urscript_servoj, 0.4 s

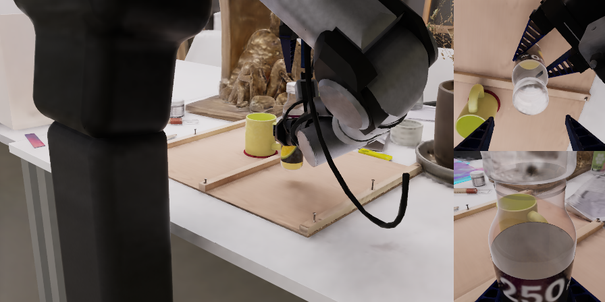R joints -23 -53 58 -96 -20 -16 -70, 384 -48 122, 55 81 -21, 83 -56 0, 49. L joints -100 19 -64 -66 86 98 97, 384 -53 266, 0 0 -100, -97 -22 0, 66. Camera -487 -740 466, 66 68 -33, 72 -69 1
servoj([-0.4033, -0.9265, 1.0098, -1.6727, -0.3527, -0.2736, -1.2204]) # right
rq_move(134) # right
servoj([-1.7476, 0.3298, -1.1171, -1.1464, 1.5019, 1.7022, 1.6888]) # left
rq_move(93) # left

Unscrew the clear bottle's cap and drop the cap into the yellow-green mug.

rq_move(238) # right
servoj([-1.7433, 0.3303, -1.1283, -1.1480, 1.5017, 1.6921, 1.6852]) # left
rq_move(111) # left
